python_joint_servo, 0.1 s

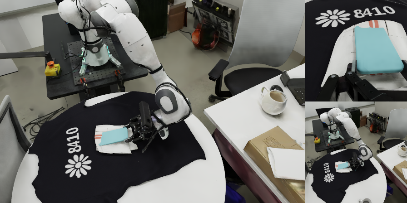R joints 15 62 8 -80 -54 90 -27, 574 22 6, -19 -86 -47, -98 21 0, 71. Camera 1165 -41 883, -63 22 -74, 34 94 -1
arm.servo_j([0.264, 1.091, 0.146, -1.395, -0.949, 1.578, -0.472])
arm.gripper.move(0.071)

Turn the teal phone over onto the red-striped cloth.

arm.servo_j([0.256, 1.089, 0.156, -1.410, -0.932, 1.607, -0.426])
arm.gripper.move(0.055)
